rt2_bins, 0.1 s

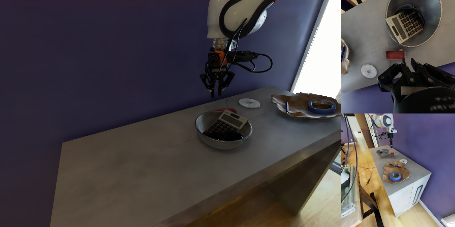R 593 290 129, -5 -1 -100, 41 91 -3, 27. Camera 127 751 420, 76 -40 -51, -49 -87 -4

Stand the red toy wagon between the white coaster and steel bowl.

0 128 128 128 128 128 128 178
